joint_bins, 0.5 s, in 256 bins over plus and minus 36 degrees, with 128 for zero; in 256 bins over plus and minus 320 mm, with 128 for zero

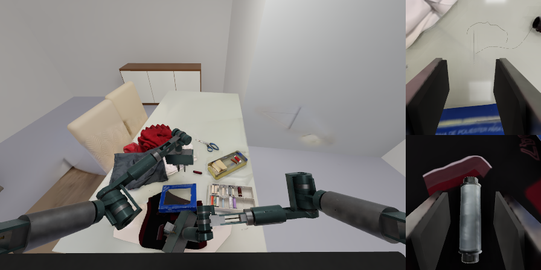R joints -48 98 -5 -82 22 53 34, 291 149 40, 24 57 -79, 92 -38 0, 30. L joints -127 -109 127 -55 -9 95 -39, 601 122 75, -1 0 -100, -4 -100 0, 30. Torso joints 196. Base. Camera 104 0 780, 76 -1 -66, 0 -100 0

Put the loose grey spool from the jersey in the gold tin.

121 127 134 130 125 128 120 96 128 128 128 128 128 128 128 96 128 128 128 128
